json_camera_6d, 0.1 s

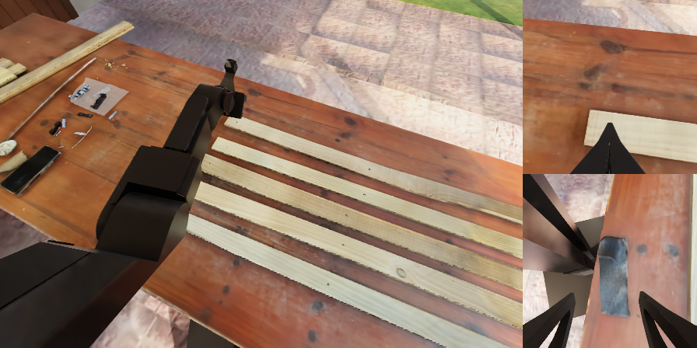R 165 361 361, -56 29 78, 25 -84 49, 62. L -79 -206 701, 21 -19 96, 95 26 -15, 0. Base. Camera 587, 0 -50 -87
{"right": {"position": [0.165, 0.361, 0.361], "rotation": [-0.794, -0.464, -0.393, 0.245, -0.836, 0.491], "gripper": 0.062}, "left": {"position": [-0.079, -0.206, 0.701], "rotation": [0.220, -0.947, -0.234, 0.953, 0.260, -0.153], "gripper": 0.000}, "base": [0.000, 0.000, 0.000]}

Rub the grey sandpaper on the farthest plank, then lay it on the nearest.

{"right": {"position": [0.165, 0.361, 0.362], "rotation": [-0.794, -0.464, -0.392, 0.245, -0.835, 0.493], "gripper": 0.062}, "left": {"position": [-0.080, -0.205, 0.702], "rotation": [0.223, -0.947, -0.232, 0.953, 0.261, -0.152], "gripper": 0.000}, "base": [0.000, 0.000, 0.000]}
